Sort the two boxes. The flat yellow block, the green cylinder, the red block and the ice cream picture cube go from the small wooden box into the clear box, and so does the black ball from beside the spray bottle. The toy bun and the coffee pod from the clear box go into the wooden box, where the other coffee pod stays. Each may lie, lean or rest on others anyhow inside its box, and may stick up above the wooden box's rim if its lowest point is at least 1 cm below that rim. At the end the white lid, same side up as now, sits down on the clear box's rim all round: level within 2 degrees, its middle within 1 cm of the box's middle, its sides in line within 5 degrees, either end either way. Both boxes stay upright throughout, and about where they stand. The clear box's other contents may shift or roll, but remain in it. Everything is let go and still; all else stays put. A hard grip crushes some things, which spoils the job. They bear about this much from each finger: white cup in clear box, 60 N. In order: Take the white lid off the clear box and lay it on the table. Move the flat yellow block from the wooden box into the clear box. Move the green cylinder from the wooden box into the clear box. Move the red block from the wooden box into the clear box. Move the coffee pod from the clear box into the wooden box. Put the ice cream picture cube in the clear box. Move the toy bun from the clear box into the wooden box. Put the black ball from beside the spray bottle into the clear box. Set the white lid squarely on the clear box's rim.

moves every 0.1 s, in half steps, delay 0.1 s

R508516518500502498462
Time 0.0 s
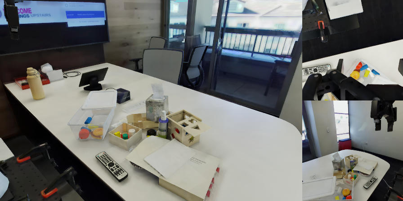C526 R381522419478598500441487580088e357460306

R516534538498506498462
R526554556498508496466
R532568566496512494476
R536574570494514494486
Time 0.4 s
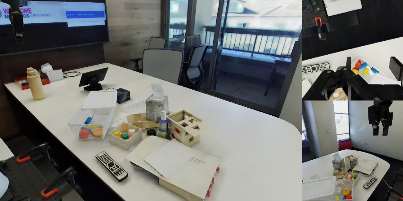C526 R383526424479598501442486580059e358459309

R532554552494512494500
R534552550494512494500
R538552554494514492500
R542558562494516490500
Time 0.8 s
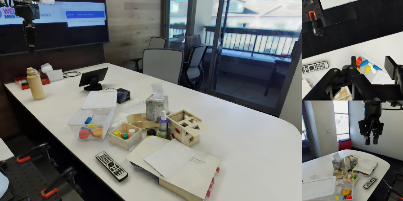C526 R386535432480598500446488583050e362455318

R536548552494514492500
R536550556494514492500
R538552562494514492500
R540556570496514492500
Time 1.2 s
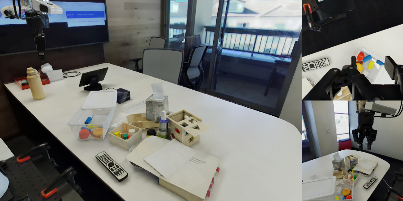C526 R390544438483599500450491586050e365453326

R534546560496512494500
R534548562494512494500
R538552564494514494500
R540558572494514494500
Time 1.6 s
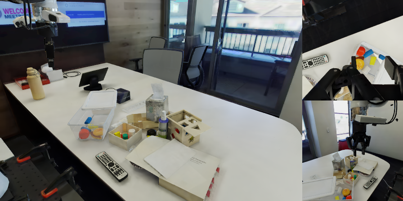C526 R394553445486599499454494589050e371451336

R534546562496512496500
R534550564496512496500
R536552568496514494500
R538558574496514492500
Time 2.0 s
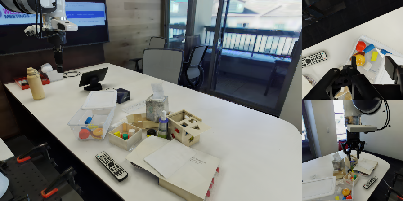C526 R399561453488599498458496591050e377451346

R530548562496512494500
R530552566496512496500
R534554568496514496500
R540560574498516496500
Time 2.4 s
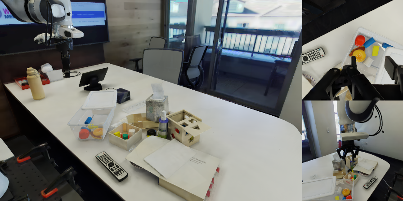C526 R402569460491600497462499593050e385453356

R532550564498514496500
R534554566498514496500
R536556570498514496500
R540562576498514494500
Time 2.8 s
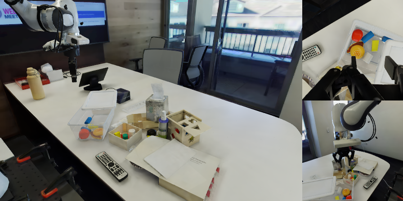C526 R406578468493600496467501594050e392457366

R534552564498512496500
R534556566496512496500
R534558570496514496500
R538564578498514494500
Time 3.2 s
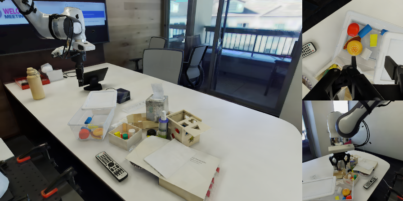C526 R410585474494600495471503596050e398461373

R530554566498512494500
R532560566498512494500
R532564568498512492500
R536570572498514492500
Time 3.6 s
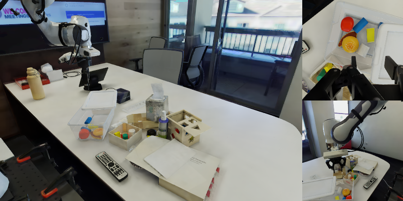C526 R414594481495600494476504597050e403468382

R530558562498512494500
R528560556498510494500
R526558548498510494500
R526554544498510492500
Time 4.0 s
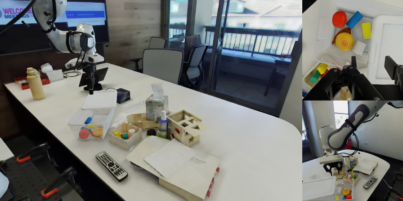C526 R417604489496600493480506598050e406477391

R522548540500508492500
R520540536500508492500
R516528530500506494500
R514522522500506494500
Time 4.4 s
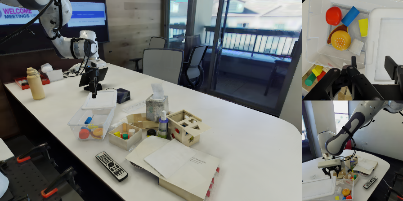C526 R419611492497600492483507598050e407483396

R514518518500504494500
R514518514502504494500
R512520512502504494500
R512520510
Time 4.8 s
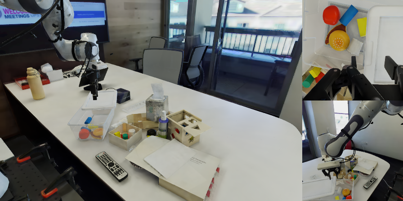C526 R420614493498600492484508598050e408485398

R510520510
R510514510
R510508510
R510502510
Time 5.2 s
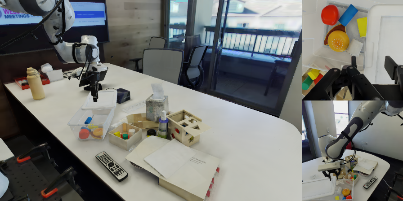C526 R420617493498600492484507598050e408486399

R510500512
R512498512
R512498512
R508500510
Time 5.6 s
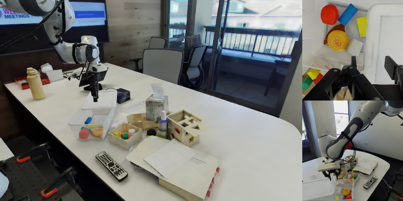C526 R420617493498600492484507598050e408487399

R504502506
R502502504
hold
hold
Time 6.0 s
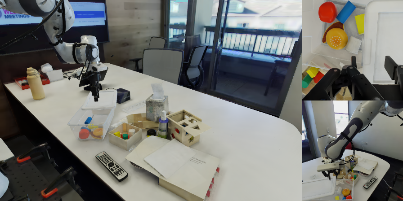C526 R421617494500600493486507599050e407487399

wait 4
R500518502
R502534506
R502534508
R502540508
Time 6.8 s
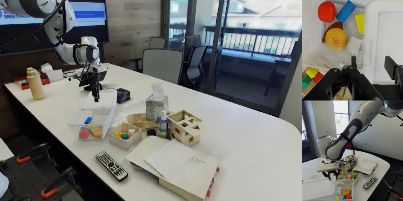C526 R421619494500600492486508599050e408488400

R500538508
R500536508
R500528508
R500522506
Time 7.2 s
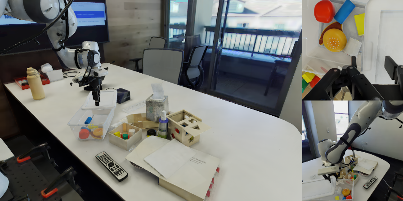C526 R421624495500600492485508599050e408492402

R502520504
R502516504
R500516502
R500518502
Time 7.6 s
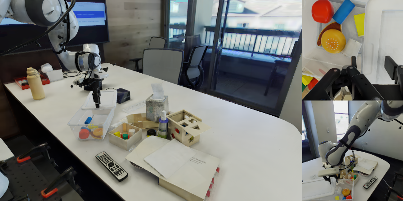C526 R421627495500600492485508599050e408494403

R500516502
R500512502
R500506504
R500502504
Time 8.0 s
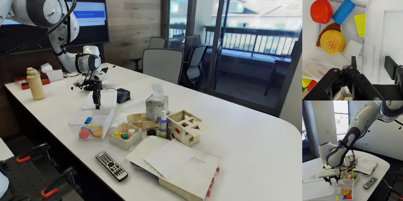C526 R421629494500600492485508599050e408495404

R500500504
hold
hold
hold
R500500500500498500460
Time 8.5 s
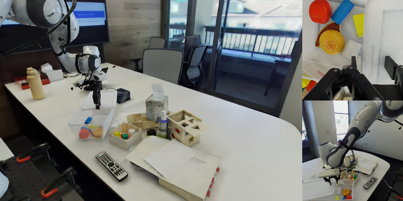C526 R421629495500600493486507599050e408495404

R500500500500498500460
R500500500500498500460
R500500500500498502464
R500500500500500502473
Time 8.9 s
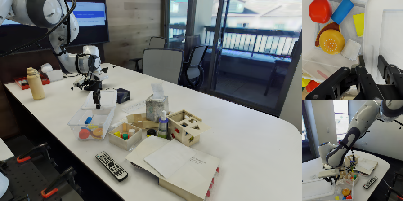C526 R421629495500600493485507599027e408495404

R500500500500500502474
R500500500500500502474
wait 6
R496482498508498500490
R492464496514498500490
R462458492514502500490
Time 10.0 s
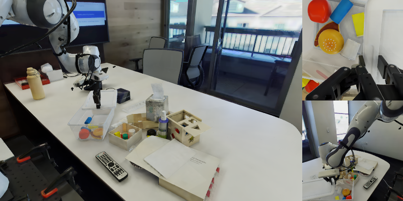C526 R421629496500600494485506599027e408495404

R434454480510504500490
R406458472506506500490
R390464468502510500490
R392472466500510500490
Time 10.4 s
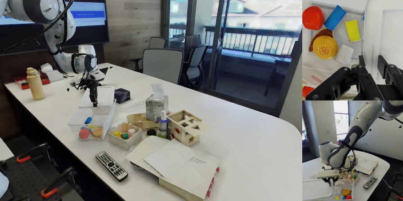C526 R414627497500600500486500599027e406492403

R392476466500512498490
R396478466502512498490
R404478466502512498490
R406478466500512498490
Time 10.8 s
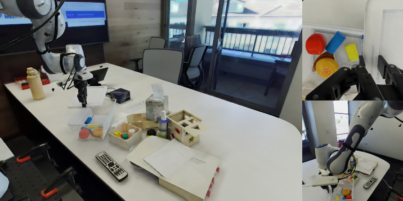C526 R401627496499600499488500599027e401489403

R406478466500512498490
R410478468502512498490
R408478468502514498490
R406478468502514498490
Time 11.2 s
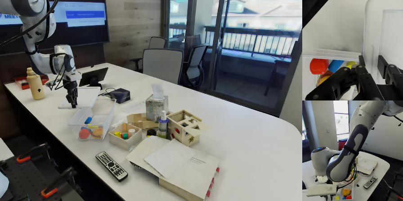C526 R384627494499600499492501600027e394487404

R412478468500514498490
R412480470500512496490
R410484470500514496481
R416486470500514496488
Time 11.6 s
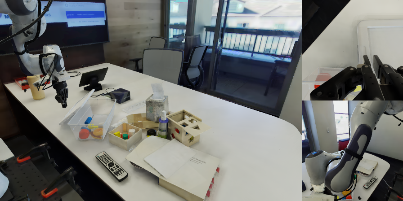C526 R372627493498600500496500600012e389486404

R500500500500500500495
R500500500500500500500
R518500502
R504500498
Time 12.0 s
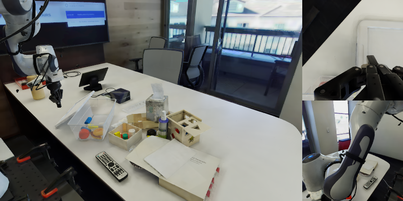C526 R365627492499600500498500600000e385486404

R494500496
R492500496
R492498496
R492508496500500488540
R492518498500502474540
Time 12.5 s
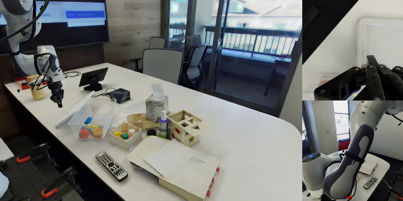C526 R366627492499600500498500600002e384487404

R492528496500502458540
R492532498500504450537
R494532496500506444527
R502530500500508444518
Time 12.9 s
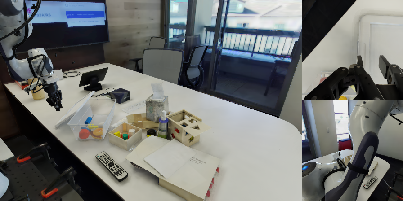C526 R363631491515599500497501600037e375489406

R510518504502506456509
R514516508502506460500
R520512508502506464500
R522512508502506462500
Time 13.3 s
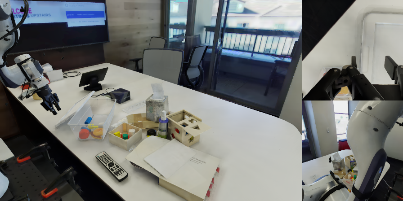C526 R361635490534594499499502600050e363494407

R518508508504506470500
R514508508504504468500
R514508506504504468500
R514506504504504464500
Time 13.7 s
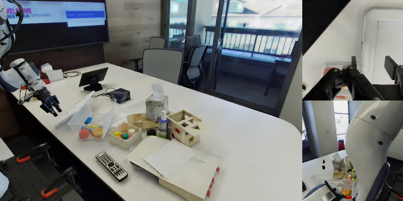C526 R362638490545589498500502600050e357499407

R512502506504504472500
R512498508506504480500
R514494510506504486500
R520488510504504488500
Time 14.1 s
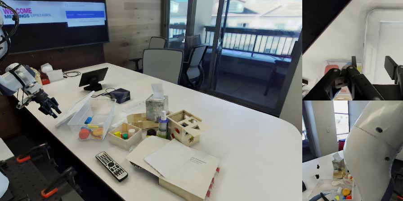C526 R361640489553585498501502600050e353503408

R520486508504504490500
R516486506504502490500
R510490504504502492500
R506496500
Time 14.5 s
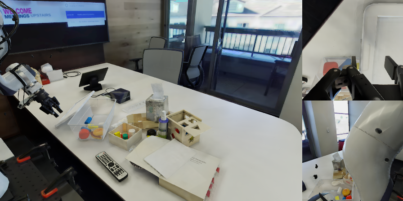C526 R363639491555583498502501600050e352503408

hold
hold
hold
hold
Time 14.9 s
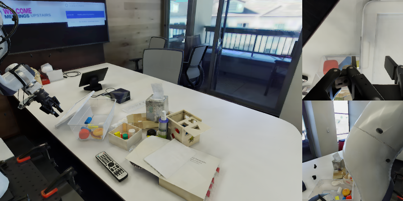C526 R363638491557582499502500600050e352504408

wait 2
R508510500
R516520500
R522526500
R522530500
R514526504
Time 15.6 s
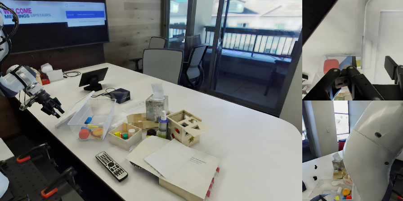C526 R366640490558581498503501600050e352505408

R510524506
R506522508
R504520510
R506522508
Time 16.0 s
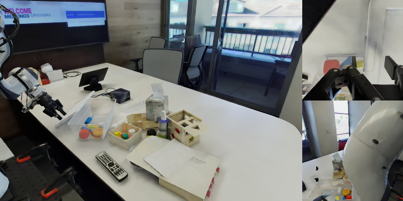C526 R368643489559580497503501600050e352506409

R506524508502500506500
R506522508502500506500
R504518508502498506500
R500514510502498506500
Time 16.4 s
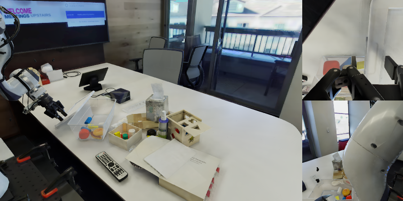C526 R370644489560580497503501600050e352507409

R498512510502498508500
R496510510502500508500
R498510510502500508500
R498508506502500506500
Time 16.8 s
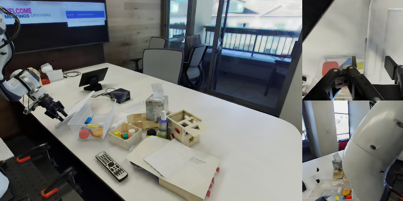C526 R370645489560580498503501600050e352508409

R498508502
R496506500
R494502496
R494500496
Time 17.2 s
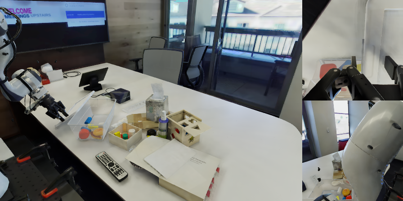C526 R370646490558582498503500600050e353508410

R496498498
hold
hold
hold
